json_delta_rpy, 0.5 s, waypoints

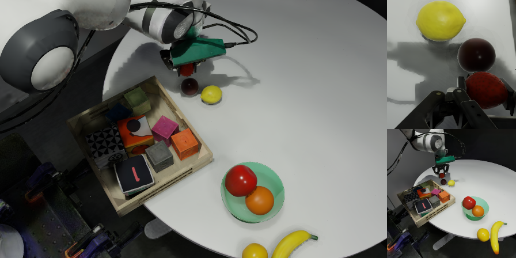R 664 109 68, -1 -2 -100, -91 42 0, 45. Camera 219 -434 986, 32 37 -87, 75 -66 0

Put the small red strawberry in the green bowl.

{"arm": {"position": {"x": -13.1, "y": -23.7, "z": 43.2}, "rotation": {"roll": 1.6, "pitch": -1.4, "yaw": -3.0}, "grip": 0.06}}
